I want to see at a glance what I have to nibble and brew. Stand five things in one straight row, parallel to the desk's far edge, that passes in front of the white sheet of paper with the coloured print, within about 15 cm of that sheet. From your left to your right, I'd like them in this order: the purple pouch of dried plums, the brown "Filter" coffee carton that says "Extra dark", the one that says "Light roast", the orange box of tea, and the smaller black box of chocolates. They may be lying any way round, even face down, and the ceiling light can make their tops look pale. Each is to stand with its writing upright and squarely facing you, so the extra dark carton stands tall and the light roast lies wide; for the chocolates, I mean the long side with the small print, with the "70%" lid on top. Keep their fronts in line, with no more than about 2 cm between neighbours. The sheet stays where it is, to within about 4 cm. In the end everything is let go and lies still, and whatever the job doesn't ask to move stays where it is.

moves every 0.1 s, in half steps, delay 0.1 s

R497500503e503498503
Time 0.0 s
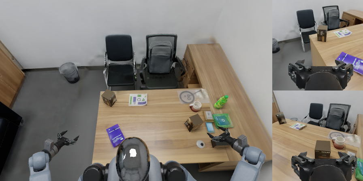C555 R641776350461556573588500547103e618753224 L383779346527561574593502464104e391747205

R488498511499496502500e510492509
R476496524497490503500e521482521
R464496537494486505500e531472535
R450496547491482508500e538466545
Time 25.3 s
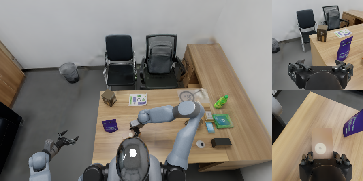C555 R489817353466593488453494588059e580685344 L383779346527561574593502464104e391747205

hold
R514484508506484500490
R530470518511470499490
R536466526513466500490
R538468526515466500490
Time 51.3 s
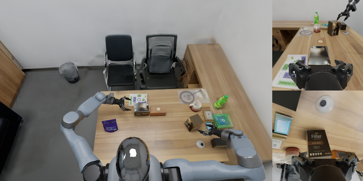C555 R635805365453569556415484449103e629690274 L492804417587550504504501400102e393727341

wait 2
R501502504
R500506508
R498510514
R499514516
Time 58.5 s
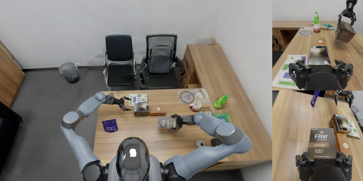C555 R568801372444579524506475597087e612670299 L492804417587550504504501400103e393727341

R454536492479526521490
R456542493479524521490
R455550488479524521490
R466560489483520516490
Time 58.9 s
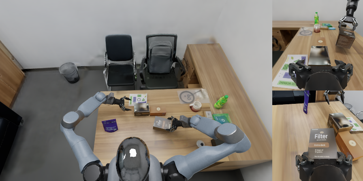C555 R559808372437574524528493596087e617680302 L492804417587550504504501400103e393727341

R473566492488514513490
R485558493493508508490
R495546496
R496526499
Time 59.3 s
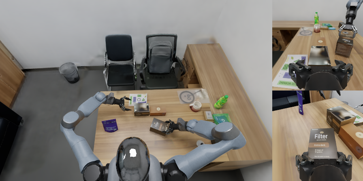C555 R555820371434571524537502593087e621689308 L492804417587550504504501400103e393727341

R497512497
R497502497500498500517
R497500497500498500517
R497500497499500502514e506506494
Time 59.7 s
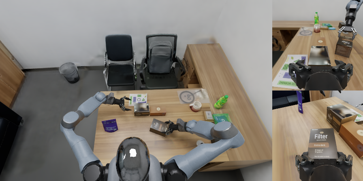C555 R555823371434571524537502593093e621691310 L492804417587550504504501400103e393727341

R499500498499500502506e506508494
hold
hold
hold
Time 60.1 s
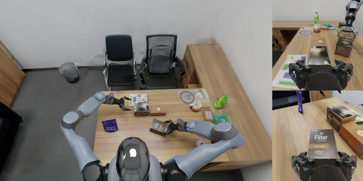C555 R555822371434571524537502593102e621691308 L492804417587550504504501400103e393727341

R508492494
R517482493
R535456488
R547434483
R536414490
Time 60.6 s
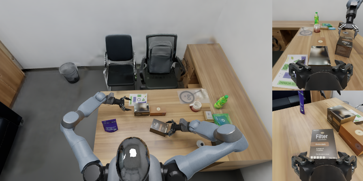C555 R560817368433571523536503593102e622687303 L492804417587550504504501400103e393727341

R520404498
R508398500e481442438
R507398498e480446435
R504396499
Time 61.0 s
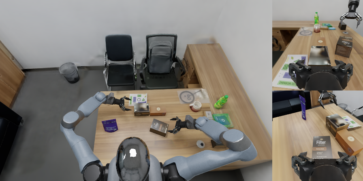C555 R565797367433571524536503593102e618675291 L492804417587550504504501400103e393727341

R504398499
R504400499
R506402500
R506430500e489484455
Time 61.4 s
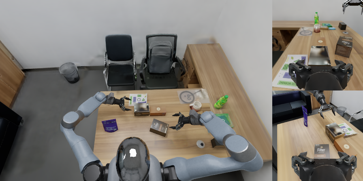C555 R565776366433570524536503593102e612665280 L492804417587550504504501400103e393727341

R506458502e499498468
R500480500
R499494502
hold
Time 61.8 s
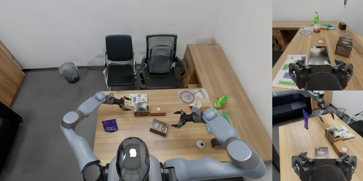C555 R566768366433571524536502593102e611663275 L492804417587550504504501400103e393727341

hold
L527504487502504501500e512492508
L592512451508514500500e536470526
L657520395515526500500e569446542
L673532346513530500500e588428546
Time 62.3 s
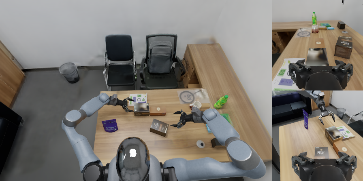C555 R566768366433571524536502593102e611663275 L504805411587550502498506400103e398722344

L636538328506526500500e595420537
L580540349501518502500e584428526
L534528402499508502500e555452513
L509512457e522480503
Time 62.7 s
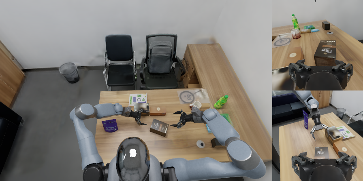C555 R566768366433571524536503593102e611663275 L528812383586550492484512402103e414709351

L501504490
L499500502
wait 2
L504502501
L508504500
L513510498
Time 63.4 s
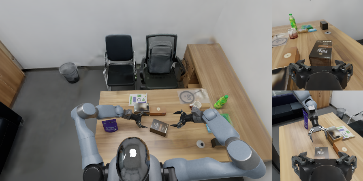C555 R566768366433571524536503593102e611663275 L529813379586550491483511402103e417707351

L518514497499500502500e493526504
L520514496e491530503
L521510498
L521512500500502500500
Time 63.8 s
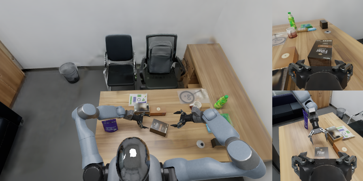C555 R566768366433571524536503593102e611663275 L532815379586551491483511402103e417711352

L521512500
L519510506500504500500e506528506
L521510506498504501500e505532506
L521510506496508501500
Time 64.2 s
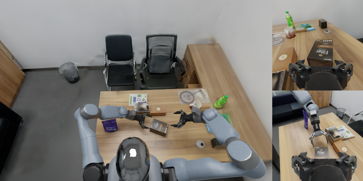C555 R566768366433571524536503593102e611663275 L536818379585551489481510402103e420715353

L521510500493512502500
L521514498493514504500
L520514496493514504500
L518512495493512502500e515540507
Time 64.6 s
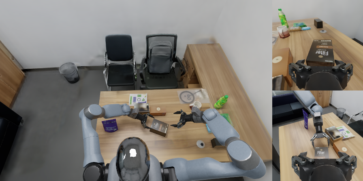C555 R566768366433571524536503593102e611663275 L540820377583552478471505404103e425720355

L518512495496510501500e507544504
L521514494496508501500
L522516490495508503500
L517510493496506501500
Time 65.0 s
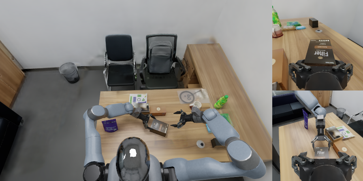C555 R566768366433571524536503593102e611663275 L544823375580552469464500407103e428727356

L511506497e498526499
L511506499e492524498
L507504498500498500460
L502502501500500500460
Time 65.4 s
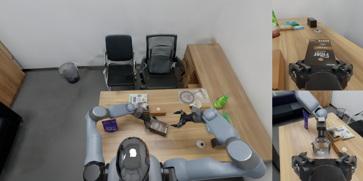C555 R566768366433571524536503593102e611663275 L547824374579552467462499407098e430730357

L501500498500500500460
L500500500500500500460
L501500498500500500460
L500500500500500500460
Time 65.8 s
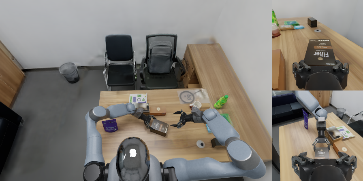C555 R566768366433571524536503593102e611663275 L547825374579552468463499407089e430731357

L500494500
L500490500
L494460505504502501490
L491432508508504502490
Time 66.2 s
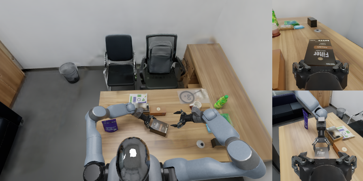C555 R566768367433571524536503593102e611663275 L546823374578553467462499407088e429729356

L478412518517512507490e471436491
L464410521523516513490e474426488
L480440517515508507490
L499474502
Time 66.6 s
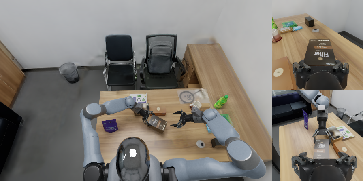C555 R566768367433571524536503593103e611663275 L541808378573561469456507411088e424717355

L500502492
hold
hold
hold
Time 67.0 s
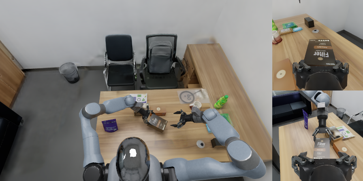C555 R566768367433571524536503593103e611663275 L541807378572562469455507411088e424714354

L481472509512508508490
L460446521524516516490
L455428532530518518490
L453440530530516519490
L452450527530516519490e490440478
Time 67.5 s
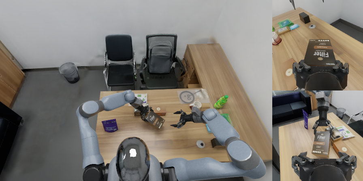C555 R566768367433571524536503593103e611663275 L533798382561574473445516418088e424703352

L453450525530516519490e488448478
L454452526528516517490
L454454526528518517490
L463470520523514515490
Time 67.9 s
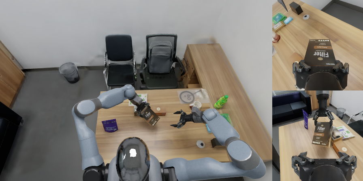C555 R566768367433571524536503593103e611663275 L523789387547587483432523430088e423691347

L474480515515510511490
L478486510514508510490
L477484514514508510490e490490491
L484488510510506507490e487500496
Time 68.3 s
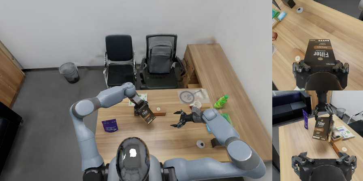C555 R566768367433571524536503593103e611663275 L517785391538592491425525439088e423685344

L487488509509504505490
L480490511512508508490
L476486516514508508490
L474486515514508508490
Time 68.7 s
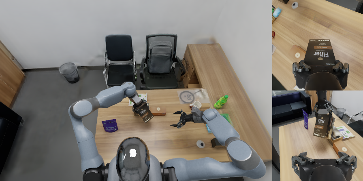C555 R566768367433571524536503593103e611663275 L513783393532595496421525445088e422683343

L485490508509506505490
L486492510510506507490
L479494514514508510490e491498495
L478490516514508508490e487498494
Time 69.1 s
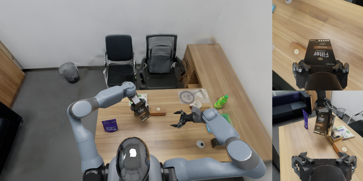C555 R566768367433571524536503593103e611663275 L508781395526596503416524451088e422680341

L479490513512508508490
L477492514515510511490
L476492516515510511490
L477494514514510510490e490494493
